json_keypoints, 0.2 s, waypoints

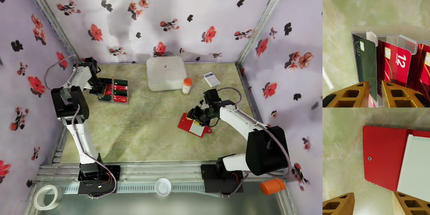R 258 -175 75, 18 46 -87, -34 -80 -49, 39. L 447 346 70, 13 -3 -99, 98 -16 13, 13. Camera -113 -2 851, 50 -1 -86, -1 -100 0
{"right": {"points": [237.4, -230.2, 179.4, 268.4, -151.3, 89.5, 248.5, -199.0, 60.3]}, "left": {"points": [431.4, 349.6, 189.1, 463.2, 343.9, 72.3, 430.8, 349.1, 68.0]}}

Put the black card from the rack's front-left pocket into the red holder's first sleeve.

{"right": {"points": [239.0, -229.1, 178.3, 270.5, -151.2, 87.7, 250.6, -198.4, 59.2]}, "left": {"points": [431.4, 349.7, 189.2, 463.6, 343.9, 72.5, 430.6, 349.2, 68.1]}}
